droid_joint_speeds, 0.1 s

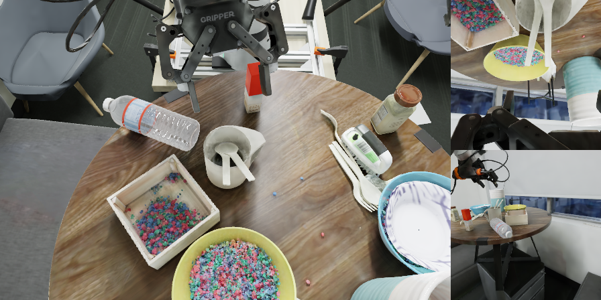R joints -2 -37 -7 -145 24 146 -41, 503 -45 225, 65 20 -73, -29 96 0, 88. Camera 727 -50 535, -45 -1 -89, -2 100 0

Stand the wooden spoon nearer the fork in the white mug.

[0.00, -0.01, 0.00, -0.01, 0.00, 0.00, 0.00, 0.00]
